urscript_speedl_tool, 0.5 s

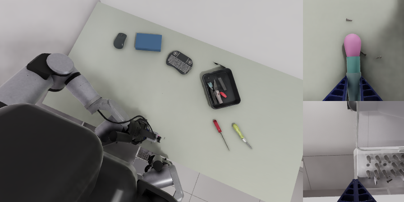R 39 926 -154, 0 100 0, -92 0 39, 2. L -23 868 -26, 46 87 -16, -33 0 -94, 18. Camera 885, 0 99 16, 100 0 0

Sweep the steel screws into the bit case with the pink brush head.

speedl(in_tool([0.000, 0.000, 0.000, 0.00, 0.00, 0.00]), a=5) # right
rq_move(255) # right
speedl(in_tool([-0.007, 0.068, -0.003, -0.19, 0.01, 0.35]), a=5) # left
rq_move(255) # left
